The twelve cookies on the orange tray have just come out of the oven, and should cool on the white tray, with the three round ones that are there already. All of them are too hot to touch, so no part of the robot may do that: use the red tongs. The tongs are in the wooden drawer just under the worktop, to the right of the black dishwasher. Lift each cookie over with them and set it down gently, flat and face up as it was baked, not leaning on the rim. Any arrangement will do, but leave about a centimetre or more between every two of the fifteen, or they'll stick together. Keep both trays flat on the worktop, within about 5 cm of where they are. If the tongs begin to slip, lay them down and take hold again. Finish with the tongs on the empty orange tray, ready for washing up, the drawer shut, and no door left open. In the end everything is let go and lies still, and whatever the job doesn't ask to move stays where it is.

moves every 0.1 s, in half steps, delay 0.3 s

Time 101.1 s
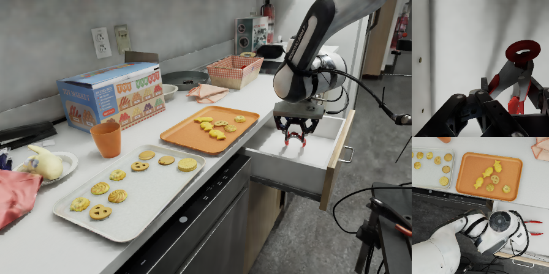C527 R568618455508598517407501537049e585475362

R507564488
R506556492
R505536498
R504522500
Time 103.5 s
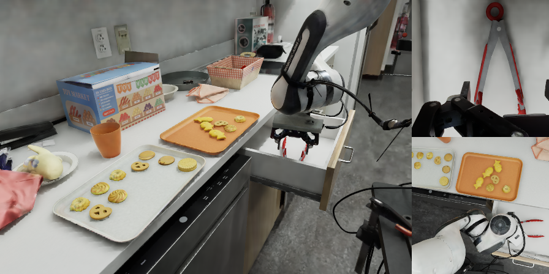C527 R567624451503599513408498539088e585478366

R511492474494498493500
R510494478496498494500
R507490484496498494500
R506490487
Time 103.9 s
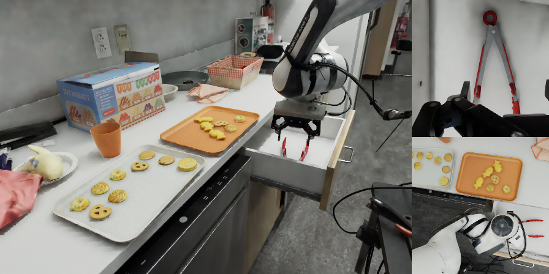C527 R566618449501600510408497539088e589473363

R502488490
R501490494
R502494496
hold
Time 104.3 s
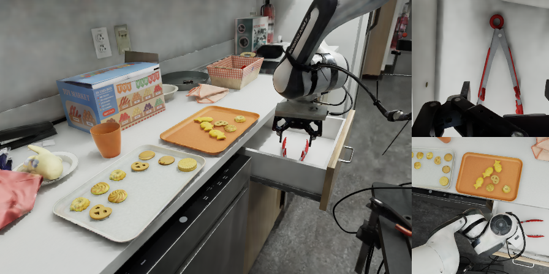C527 R567617447503600508407500537088e589472362

hold
hold
hold
hold
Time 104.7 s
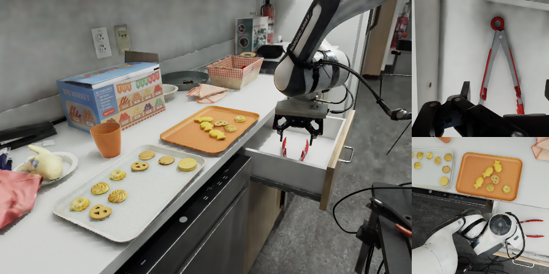C527 R567616446503600508408500538088e589471361

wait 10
R500516509
R502528514
R504550526500496500500
R505568537
R504576541502494501500
R504580541504494502500
R498574534503494503500
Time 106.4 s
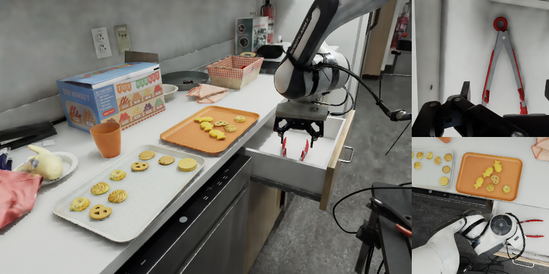C527 R568619447504600507408501539088e588473363

R494566528503496503500
R490556522
R489550519
R491544516
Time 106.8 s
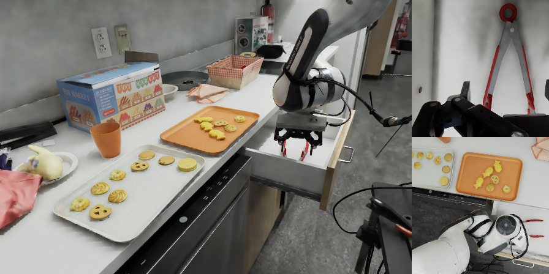C527 R570629450505600507407502537088e586480369

R491542516
R494530515
R494520515
R494512513
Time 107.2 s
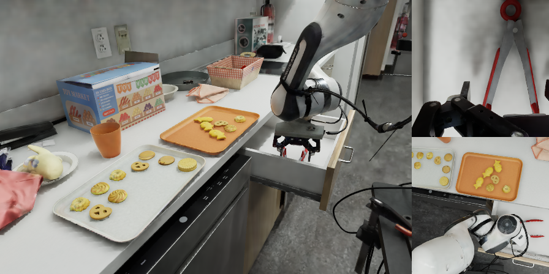C527 R570635451505600507407502537088e585484372

R494508513502498505500
R495508511502498505500
R496508509
R499508506
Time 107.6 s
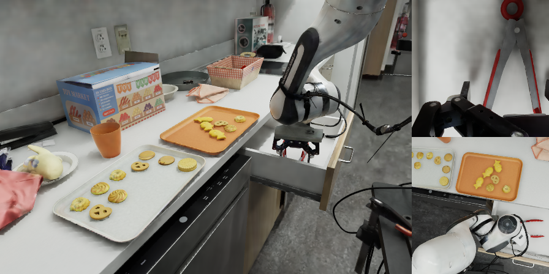C527 R569637451505600507407502536088e584486373

R498506504
hold
hold
hold
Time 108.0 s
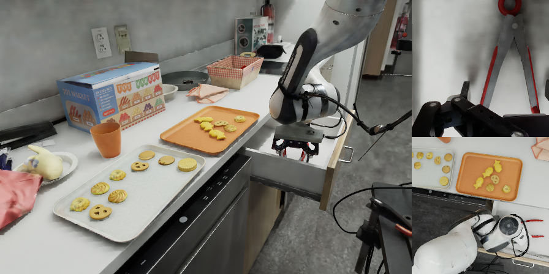C527 R569638453503600508407500536088e584487374

hold
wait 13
R501496498500500500465
R501496498500500500465
R501496498500500500468
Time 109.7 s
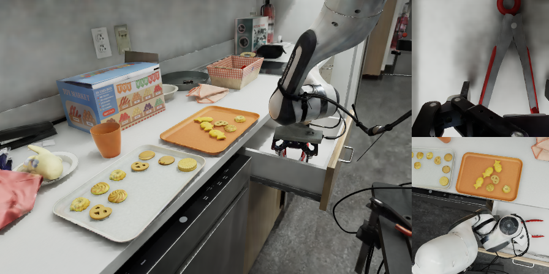C527 R569639453503600508407500536088e584488374

R501498498500500500478
R501496498500500500487
R502498496
R502482496
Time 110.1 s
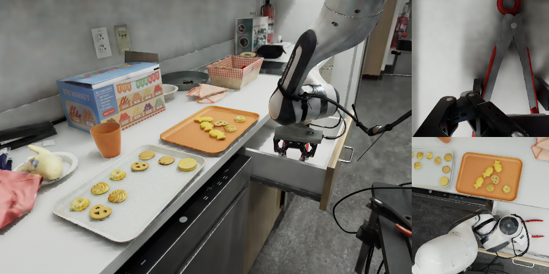C527 R569639453503600508407500536061e584488374

R502466496
R502438496
R501414494
R494388493493500495500
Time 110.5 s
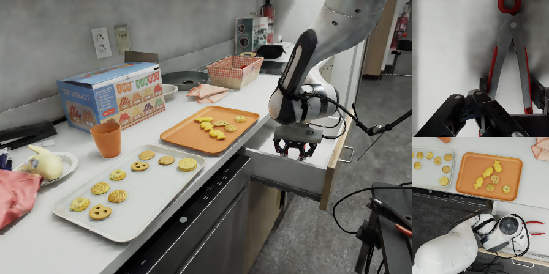C527 R569638453503600509407500536053e584487374

R488372493491500491500
R485362495490500487500
R484360497490500487500
R487354501493502486500
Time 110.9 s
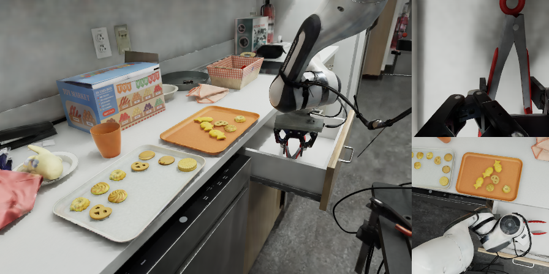C527 R568628455503600509407500536053e586481370

R491348505493502486500
R498332505496502489500
R500316504498502490500
R505304502499504493500
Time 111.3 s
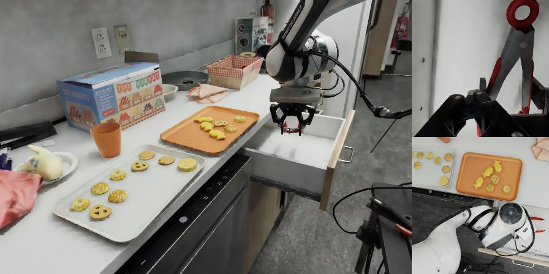C527 R565607455507600504406505534053e589472361

R507298499501504494500
R500300491500494496500
R491306485502486496500
R472350470503466497500
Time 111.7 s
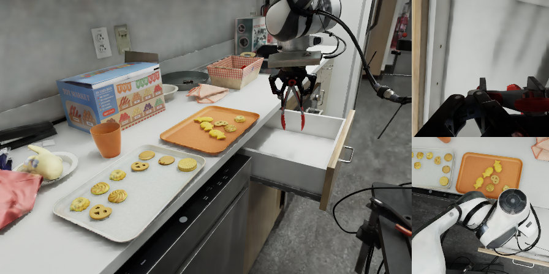C527 R564581456509600503406507534053e596463353

R457392459505446498500
R446442450505432498500
R441476445505426498500
R442498444504424500500
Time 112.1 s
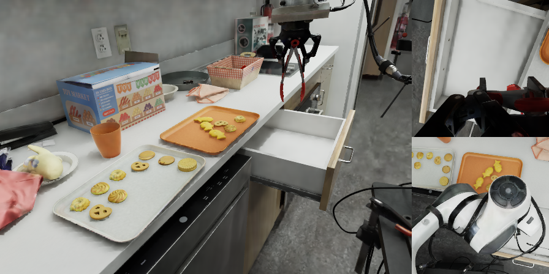C527 R560555453506600504403505524053e606457346

R440504447506422501500
R441506450507420503500
R439504451508420506500
R439504451508422506500
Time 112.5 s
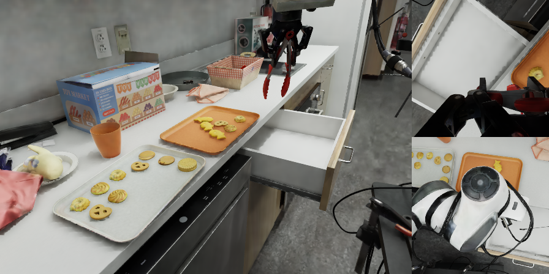C527 R550551444502600505401503487053e610454341

R439504451508422508500
R444516458507422510500
R452528466506424511500
R469532480505438509500
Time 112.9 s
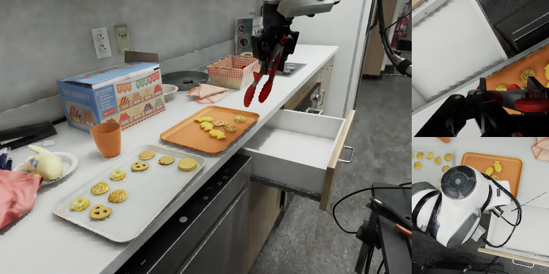C527 R540552436497600507414501449053e611453339

R484532491504450506500
R491518500505470504500
R490508507505484504500
R491502509505492502500
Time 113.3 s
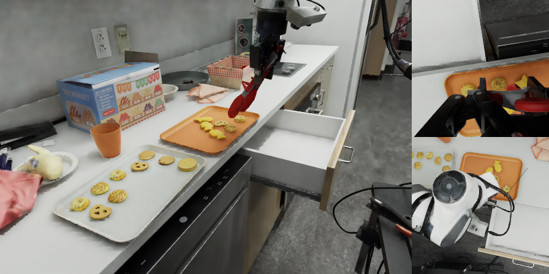C527 R534557430490599505438498422053e611453338

R491498511
R493498510
R493496510
R494498508
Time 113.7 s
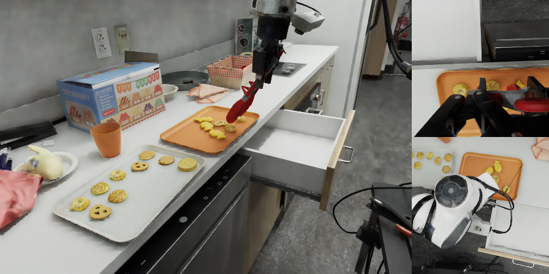C527 R534559429489599505446498416053e611453338

R495500507
R497500503
hold
hold
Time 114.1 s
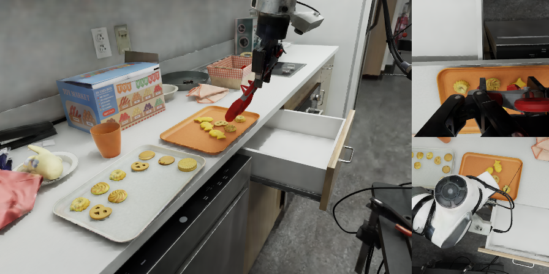C527 R533558430488599506446499416053e611453338

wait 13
R501510503
R501522503499502502500
R501532503
R502540501
R502540496
R502538495
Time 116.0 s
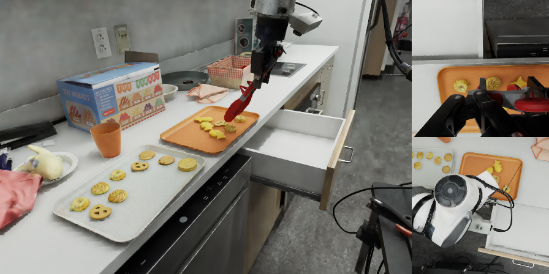C527 R533560431488599507447500415053e610453338

R502532495
R503528493
R503520493496498505500
R503514493496498505500
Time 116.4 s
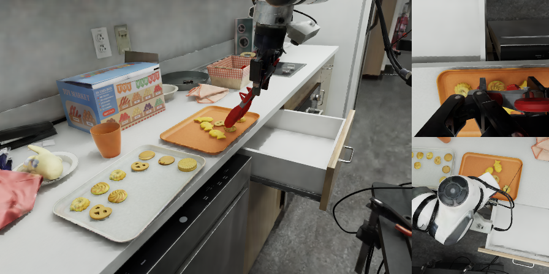C527 R533565431489599508446501416053e607454339

R503508493
R503504493
R501504492
R501504492
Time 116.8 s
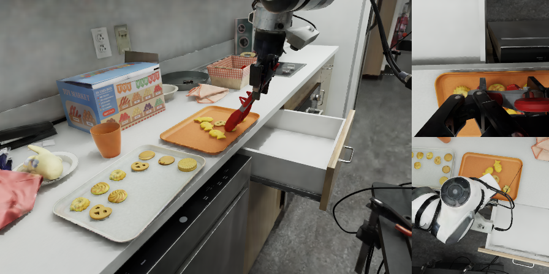C527 R533567431489599507446500416053e606455340

R503502493
R502502495
R502500495
R500498496
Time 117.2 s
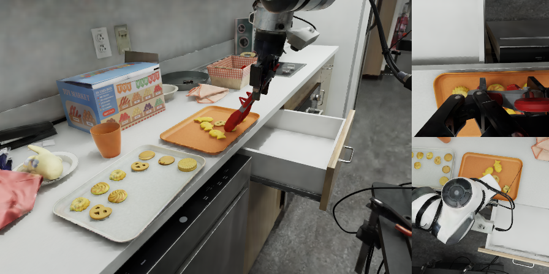C527 R533568431488599506446499416053e606455340

R500496496
R500496496
R500496496
R501496498
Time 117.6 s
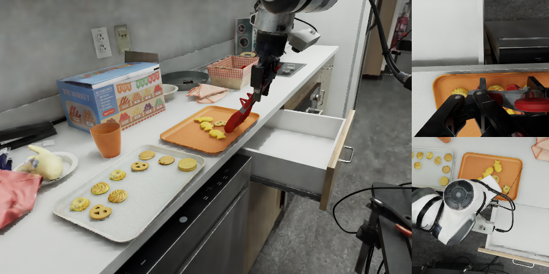C527 R533568431487599506447498415053e606455340

R501496498
hold
hold
hold
hold
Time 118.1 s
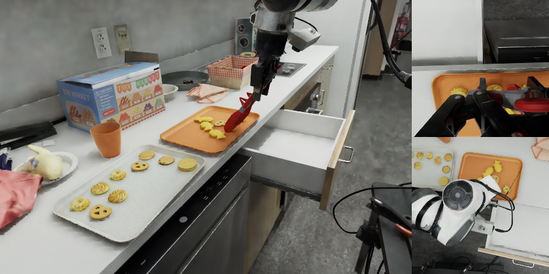C527 R533568431487599506447498415053e607454340

hold
R500502500500502500483
R502502501500502500483
R502502501500502500487
R500500500500502500490
